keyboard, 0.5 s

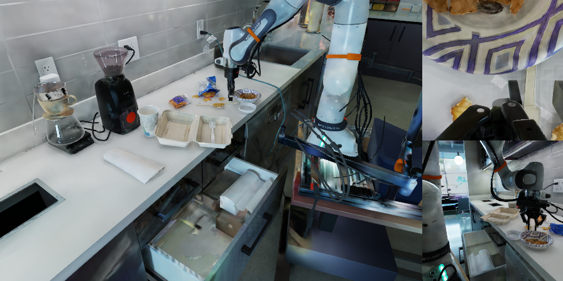R 101 593 1299, 0 100 1, 4 1 -100, 29. Camera 630, 0 56 83, 100 0 0

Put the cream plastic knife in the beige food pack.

> a1 f11 x1
